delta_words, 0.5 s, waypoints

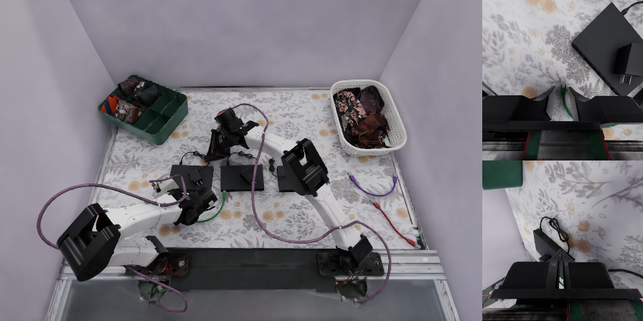R -147 918 571, -69 71 14, 72 68 13, 0. L -235 925 365, -48 71 51, 73 -1 69, 30. Camera 950, -2 85 52, 100 2 0

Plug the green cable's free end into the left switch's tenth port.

R left 2 down 15 near 7 tipaway 0 L right 2 down 6 away 3 cw 1
